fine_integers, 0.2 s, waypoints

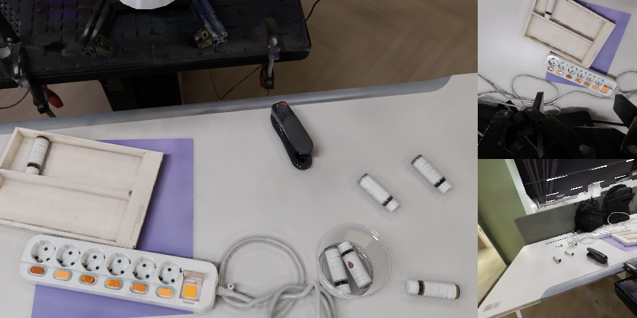R 435 -169 393, 13 -2 -99, -8 100 -3, 88. Camera 763 73 788, -45 6 -89, 14 99 0
43523,-16949,39325,-1266,30083,-391,8845

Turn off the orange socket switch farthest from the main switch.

44143,-17159,38132,-896,30177,-356,4883
